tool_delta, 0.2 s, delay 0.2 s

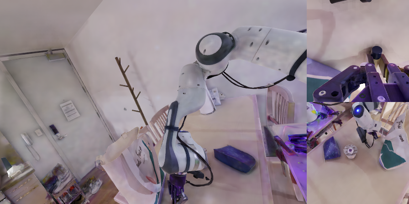R -142 596 456, -45 87 -21, 42 0 -91, 15. Camera 613, -9 23 97, 92 39 0

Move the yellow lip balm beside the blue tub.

R503495476501500501485
